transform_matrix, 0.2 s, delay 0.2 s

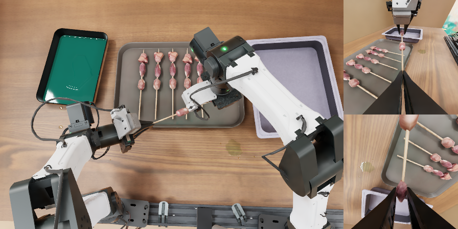R 330 -14 122, 4 -5 -100, 86 52 1, 22. L 236 171 103, 43 -84 -33, -89 -45 1, 3. Camera 32 53 880, 29 7 -95, 11 -99 -4
right matrix: -0.516 0.856 0.040 0.330 0.854 0.518 -0.048 -0.014 -0.061 0.009 -0.998 0.122; gripper: 0.022
left matrix: 0.158 -0.890 0.427 0.236 -0.286 -0.455 -0.843 0.171 0.945 0.011 -0.327 0.103; gripper: 0.003

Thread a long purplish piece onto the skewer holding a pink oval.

right matrix: -0.510 0.860 0.035 0.312 0.859 0.511 -0.038 0.022 -0.050 0.011 -0.999 0.120; gripper: 0.010
left matrix: 0.159 -0.889 0.428 0.236 -0.288 -0.457 -0.842 0.171 0.944 0.010 -0.329 0.103; gripper: 0.000
